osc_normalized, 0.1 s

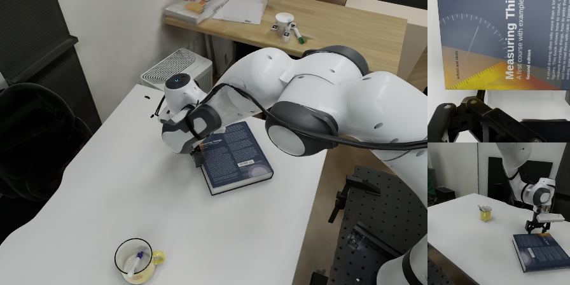R 650 -243 24, -6 -8 -99, -67 74 -2, 89. Camera 297 411 962, 26 -60 -76, -92 -40 0

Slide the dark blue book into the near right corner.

[-0.046, -0.074, 0.002, -0.003, 0.000, -0.072, -1.00]
